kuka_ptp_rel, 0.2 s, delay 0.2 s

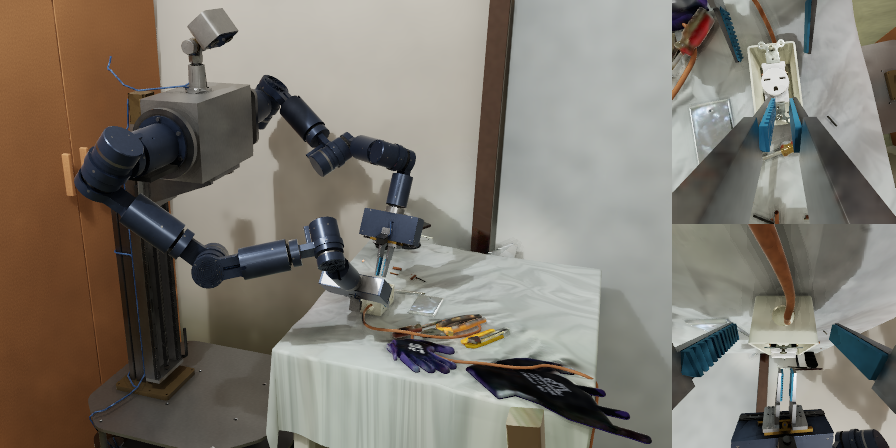R joints 141 -104 68 49 51 -75 -61, 497 -54 44, 7 76 -65, -100 9 1, 88. L joints -145 -110 135 -43 -48 81 57, 500 34 87, -8 -43 -90, -98 20 -1, 13. Camera 994 -1677 871, -32 88 -34, 94 34 0

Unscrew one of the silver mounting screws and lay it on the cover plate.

R: PTP_REL {A1 0.07, A2 -0.19, A3 -0.04, A4 -0.47, A5 -0.03, A6 0.33, A7 -0.17}
R: GRIP(84.3)
L: PTP_REL {A1 -0.03, A2 0.02, A3 0.34, A4 0.12, A5 -0.25, A6 -0.27, A7 -0.05}
L: GRIP(11.4)
